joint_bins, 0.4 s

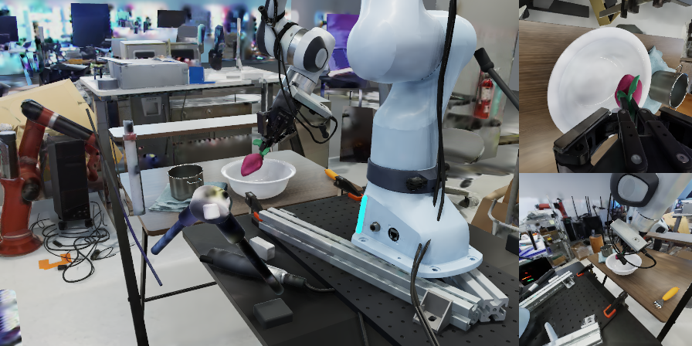R joints 13 23 -20 -128 56 131 -56, 508 27 132, -1 52 -86, -7 85 52, 7. Camera -597 546 493, 86 -39 -33, -41 -91 0

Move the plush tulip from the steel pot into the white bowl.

125 141 132 133 138 132 119 1
